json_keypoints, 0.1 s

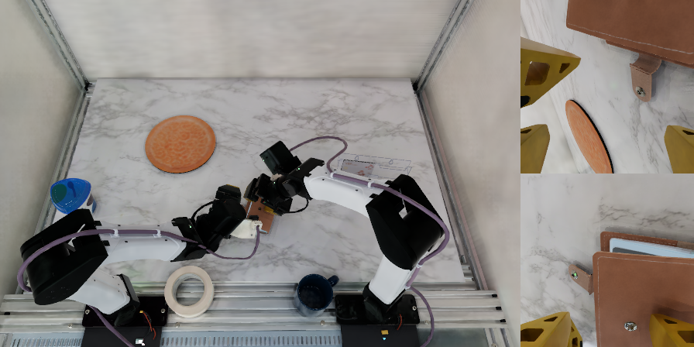R 267 -16 56, 12 47 -87, -27 -83 -49, 50. L 257 61 65, 76 -20 -62, -58 22 -78, 74. Camera -164 -6 944, 51 -2 -86, -1 -100 1
{"right": {"points": [251.9, -72.8, 161.1, 276.0, 13.0, 73.5, 257.3, -45.3, 39.3]}, "left": {"points": [165.5, 84.3, 139.6, 229.5, 71.2, 28.5, 284.0, 50.3, 102.1]}}

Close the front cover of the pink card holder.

{"right": {"points": [251.9, -72.8, 161.1, 275.7, 12.2, 73.0, 257.6, -44.6, 39.7]}, "left": {"points": [165.6, 84.3, 139.6, 229.4, 71.2, 28.4, 284.2, 50.2, 102.3]}}
